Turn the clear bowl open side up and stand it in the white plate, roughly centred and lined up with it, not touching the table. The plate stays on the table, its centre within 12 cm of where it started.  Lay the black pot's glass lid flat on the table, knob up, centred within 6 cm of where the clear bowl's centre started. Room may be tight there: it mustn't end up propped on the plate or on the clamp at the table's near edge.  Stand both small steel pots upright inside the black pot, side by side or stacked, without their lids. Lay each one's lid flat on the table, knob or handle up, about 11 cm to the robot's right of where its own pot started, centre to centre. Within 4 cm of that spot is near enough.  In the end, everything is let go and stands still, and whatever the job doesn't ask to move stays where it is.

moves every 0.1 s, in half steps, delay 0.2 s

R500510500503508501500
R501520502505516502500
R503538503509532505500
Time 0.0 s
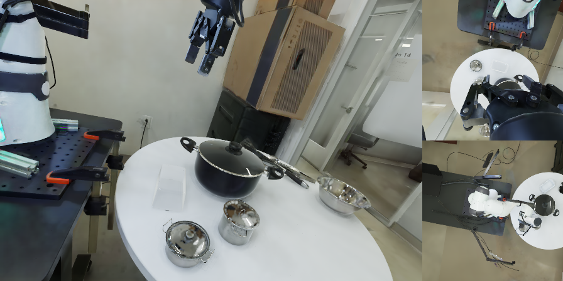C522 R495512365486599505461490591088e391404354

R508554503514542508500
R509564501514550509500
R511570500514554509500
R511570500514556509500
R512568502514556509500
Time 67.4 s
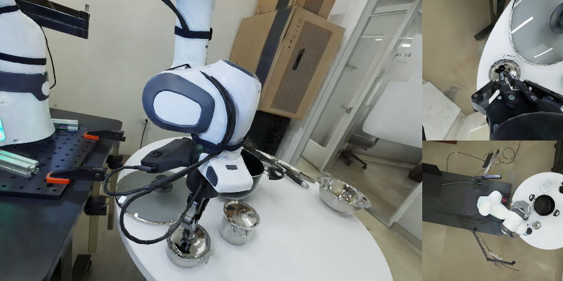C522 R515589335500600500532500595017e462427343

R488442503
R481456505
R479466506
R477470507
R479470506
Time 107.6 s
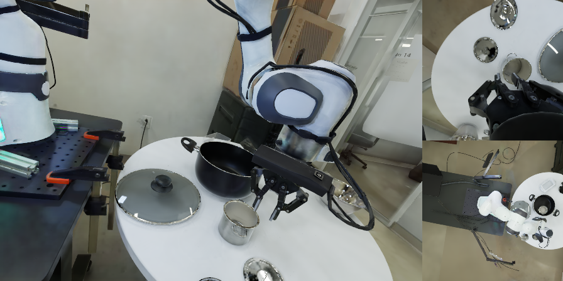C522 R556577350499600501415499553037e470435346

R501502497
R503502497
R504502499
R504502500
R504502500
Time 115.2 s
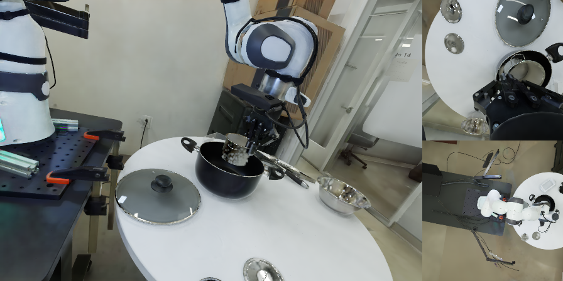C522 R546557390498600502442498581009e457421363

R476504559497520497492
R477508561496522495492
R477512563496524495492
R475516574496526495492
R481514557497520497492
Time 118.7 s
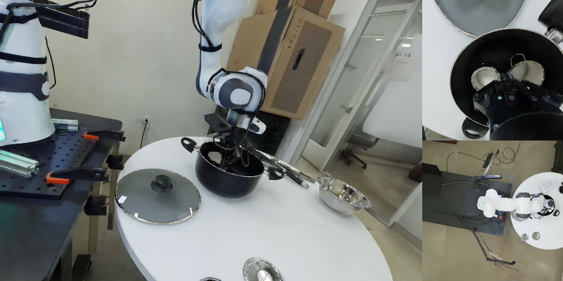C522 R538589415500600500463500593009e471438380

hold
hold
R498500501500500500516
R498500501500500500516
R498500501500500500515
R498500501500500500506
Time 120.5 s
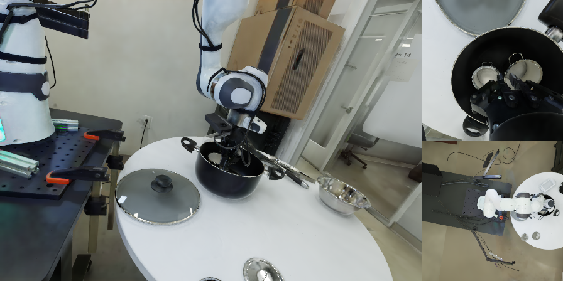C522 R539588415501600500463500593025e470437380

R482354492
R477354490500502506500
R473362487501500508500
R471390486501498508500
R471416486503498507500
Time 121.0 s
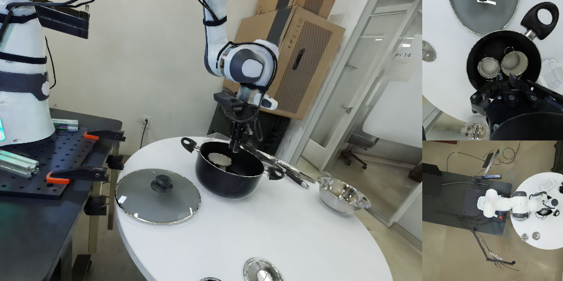C522 R541567417503600499464502593025e461426378

R471450488503498507500
R472474489503496507500
R475488491503496507500
R478492494503496507500
R481490495503496507500
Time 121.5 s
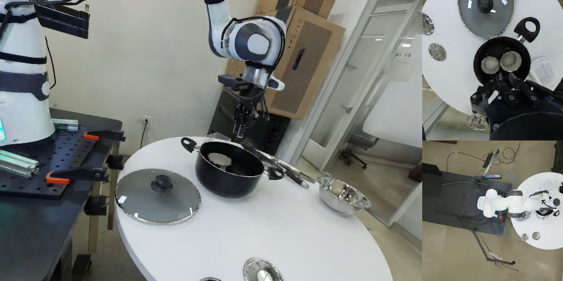C522 R540555416503600499465502594025e454420375

R483490494502496506500
R487488494502496506500
R490490495
R492494497
R497498499
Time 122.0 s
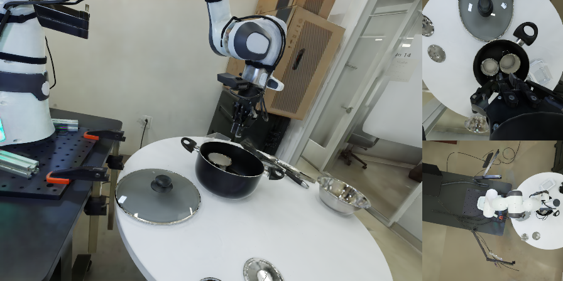C522 R538555415500600500464500593025e454419375

hold
hold
hold
hold
R503502501500502500540
R503502501500502500540
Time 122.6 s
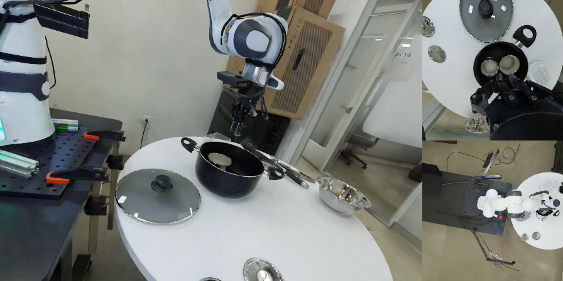C522 R538554415499600500463500593025e453418374

R503502501499502498540
R503502501499500498540
R503502501499500498540
R503502501499500498533
R503502501499500498524
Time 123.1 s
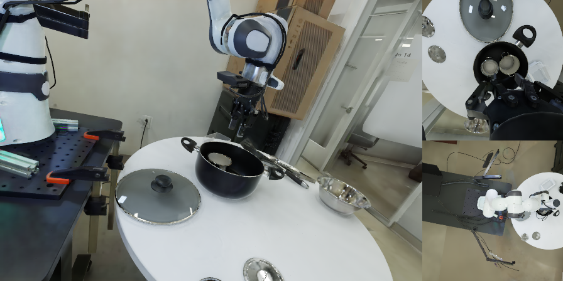C522 R538554415499600500463500593059e453418374

R503502501499500498515
R503502501499500498507
hold
hold
hold
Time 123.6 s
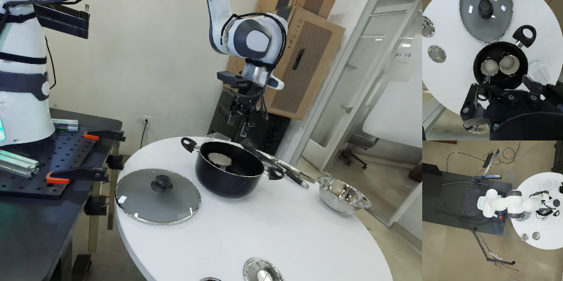C522 R538554415499600500463500593088e453418374

hold
hold
hold
hold
hold
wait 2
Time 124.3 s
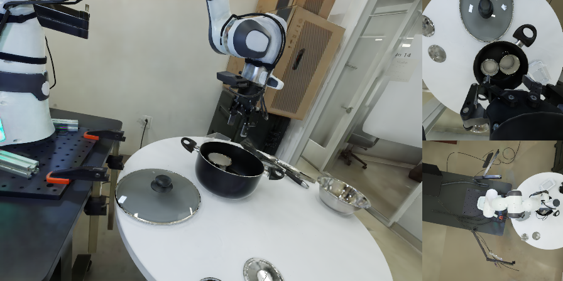C522 R538554415500600500463500593088e453418374

hold
hold
hold
hold
hold
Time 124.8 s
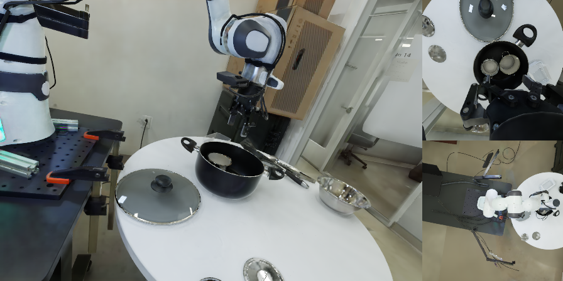C522 R538554415500600500463500593088e453418374

hold
hold
hold
hold
hold
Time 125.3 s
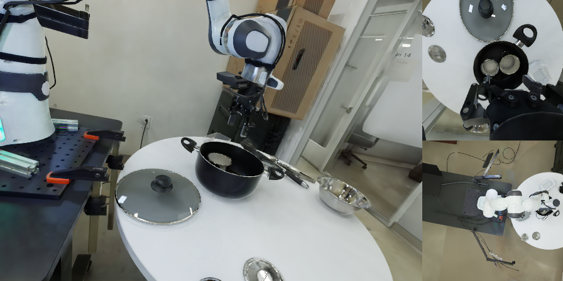C522 R538554415500600500463500593088e453418374

done
